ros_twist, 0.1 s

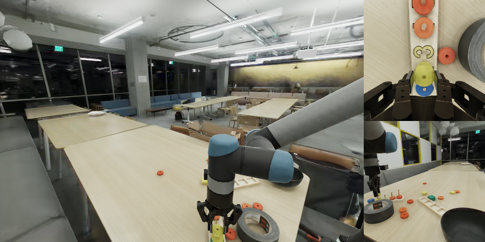R 461 167 64, 0 0 -100, -95 -32 0, 34. Camera 401 542 511, 42 -87 -26, -90 -43 -1

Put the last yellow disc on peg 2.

twist: {linear: {x: -0.006, y: 0.002, z: -0.013}, angular: {x: 0.00, y: 0.00, z: 0.00}}
gripper: {position: 0.000}
